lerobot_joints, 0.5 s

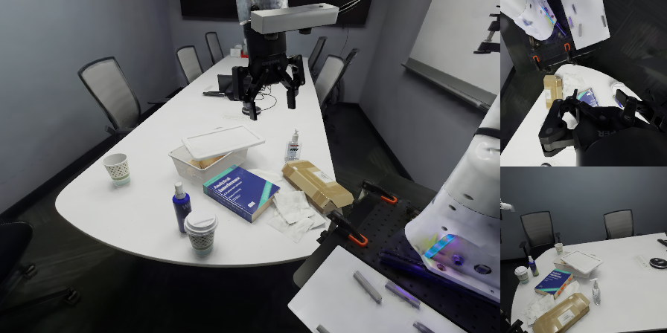R joints 6 -12 19 -134 6 110 39, 370 186 424, -22 -4 -98, 31 94 -11, 88. Camera 90 546 607, 56 -59 -57, -71 -71 4
{"j1.pos": 5.5, "j2.pos": -11.8, "j3.pos": 18.9, "j4.pos": -134.3, "j5.pos": 6.0, "j6.pos": 110.3, "j7.pos": 39.0, "grip.pos": 100}

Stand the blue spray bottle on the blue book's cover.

{"j1.pos": 5.3, "j2.pos": 0.7, "j3.pos": 20.7, "j4.pos": -128.0, "j5.pos": 1.8, "j6.pos": 118.5, "j7.pos": 50.0, "grip.pos": 100}
